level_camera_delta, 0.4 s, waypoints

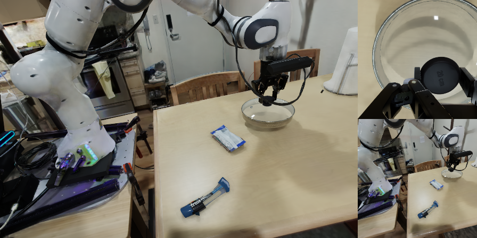R 315 381 658, 1 100 -1, -99 1 -17, 55. Camera 494, -9 54 84, 99 16 0

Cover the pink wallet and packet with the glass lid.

R494481501500500502460
